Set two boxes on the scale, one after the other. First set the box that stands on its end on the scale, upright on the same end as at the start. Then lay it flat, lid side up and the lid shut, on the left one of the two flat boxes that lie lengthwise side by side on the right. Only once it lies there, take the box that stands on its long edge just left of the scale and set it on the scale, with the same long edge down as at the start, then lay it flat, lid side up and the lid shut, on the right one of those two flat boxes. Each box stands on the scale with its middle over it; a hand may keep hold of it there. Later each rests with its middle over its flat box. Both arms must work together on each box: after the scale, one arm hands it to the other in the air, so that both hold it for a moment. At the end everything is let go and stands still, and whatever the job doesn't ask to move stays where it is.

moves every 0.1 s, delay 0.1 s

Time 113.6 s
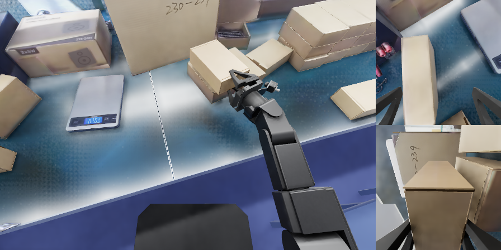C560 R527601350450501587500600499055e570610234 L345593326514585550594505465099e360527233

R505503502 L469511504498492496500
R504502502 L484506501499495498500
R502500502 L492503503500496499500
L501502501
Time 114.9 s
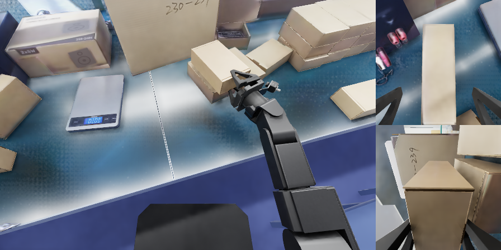C560 R528602351450501587500600499055e571610234 L335596327513586549596500473099e362533240

R500504500
R500508499
R500515499
R500520498500500500490
R500523497
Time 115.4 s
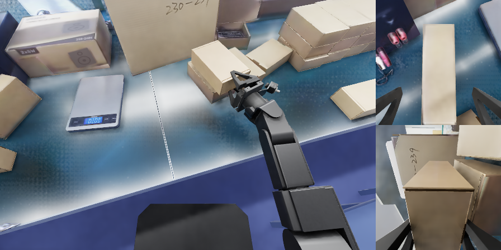C560 R529604351450499587500600501055e571610234 L335596327513586548596500473099e362533240

R499524496
R497519495
R497515495
R496510495499500501534 L501507503
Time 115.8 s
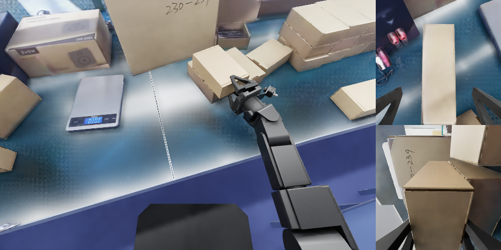C560 R530609352451499587500600501055e571610234 L335596327513586548596500473099e362534241

R496508495499500501533 L503513506
R500506487498500500529 L506523511
R506505479497500500509 L507530513
R512501466 L506530513
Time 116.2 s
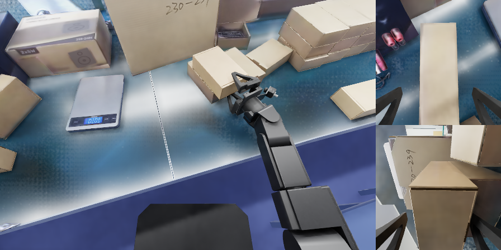C560 R530608350451498587499600502086e571610232 L336602330513586549596501473099e363537244

R519500459 L504527512
R518500463499500499513 L500517507
R512499471499500499513 L499511503
R504501484499500499508e498500483 L497505499
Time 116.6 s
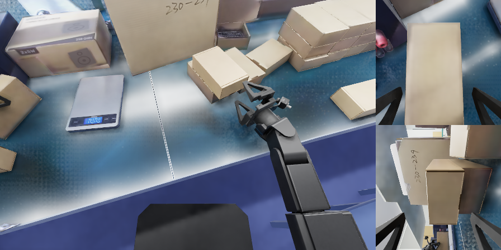C560 R537607339451499587499600501095e575610221 L338611335514586549596500473099e367541252

R501503491e496501490 L498502499
R499506495
R496507494
R496507494
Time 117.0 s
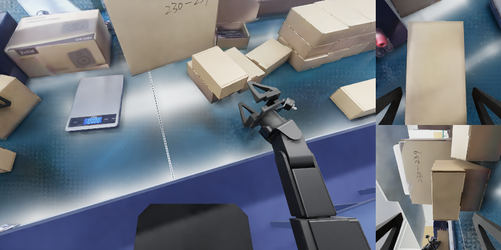C560 R538606337451499587500600501099e576609218 L338611335513586548596500473099e367542253

R496506495
R497504497
R497501499
R497500499
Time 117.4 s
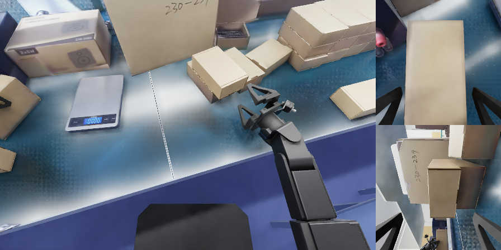C560 R538607336451500587500600500099e575609217 L338612334513587548596500473099e367542253

hold
hold
hold
hold
L500500500500500500460
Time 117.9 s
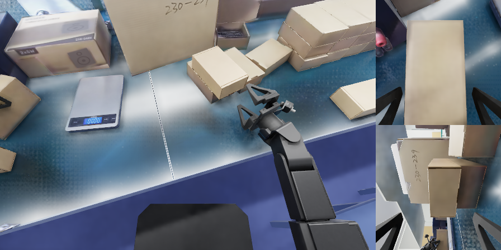C560 R538607335451500587500600500099e575610217 L338612334513587548596500473099e367542253

L500500500500500500460
L500500500500500500460
L500500500500500500460
L500500500500500500460
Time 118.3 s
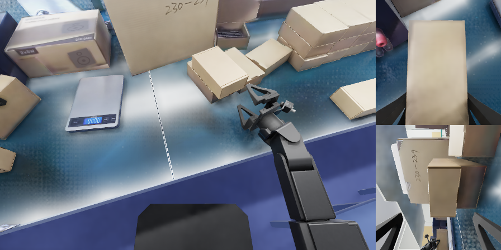C560 R538607335451500587500600500099e575610217 L338612334513586548596500473060e367542253

L500500500500500500460
L500500500500500500460
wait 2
L502490500
L503480501
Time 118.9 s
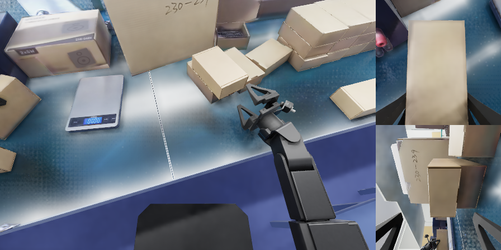C560 R538607335451500587500600500099e575610217 L338611334513587548596500474060e367541252

L507464502501500500490
L508451505503498500490
L524453510504499501490
L538464513503497501490
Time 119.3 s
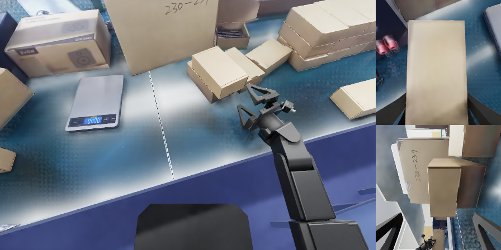C560 R538607335451500587500600500099e575610217 L339600335511588547598499480060e364539246

L560480517502498501490
L572488520503497500490
L578491520503497499490
L579491521503496499490
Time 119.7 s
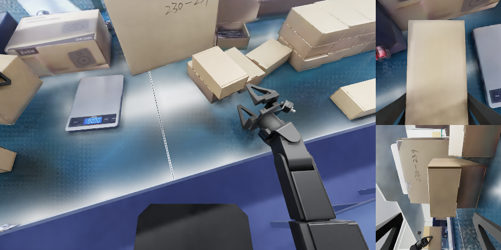C560 R538607335451500587500600500099e575610217 L356595340502588548600502494060e363539241

L581494523503496498490
L582494522503496498490
L576494522504497499490
L572495522504498498490
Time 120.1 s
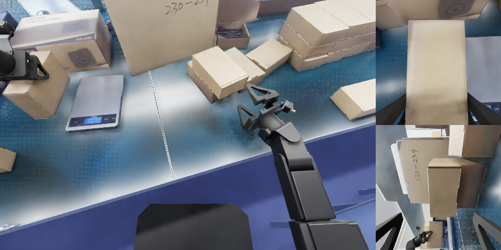C560 R538607335451500587500600500099e575610217 L382596346495588547600502508060e367548248

L562503519503499498490
L555508516503502499490
L538507511
L527503509
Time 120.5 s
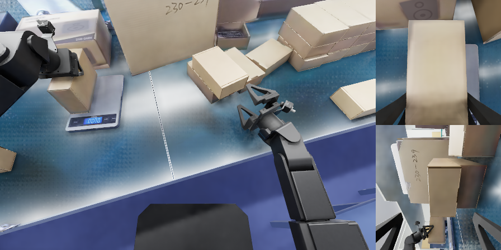C560 R538607335451500587500600500099e575610217 L403600352494587548599501511060e375558258

L513496507
L506492505
L503492504
L503492504
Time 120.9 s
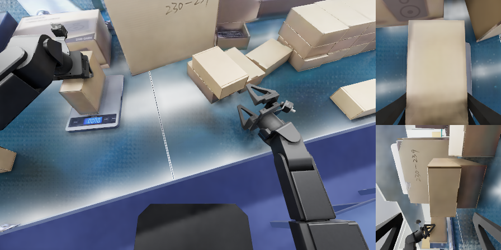C560 R538607335451500587500600500099e575610217 L407602353494588548599501510060e377560261

L502492504
L503492504
L503493503
L502495502
L501497502
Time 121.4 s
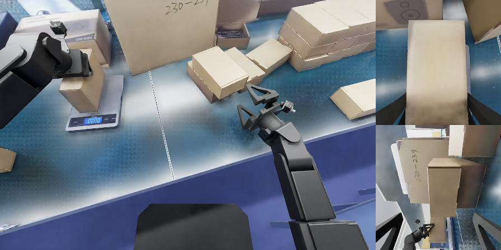C560 R538607335451500587500600500099e575610217 L408601354494587549600501510060e377560261

L501498501
hold
hold
hold
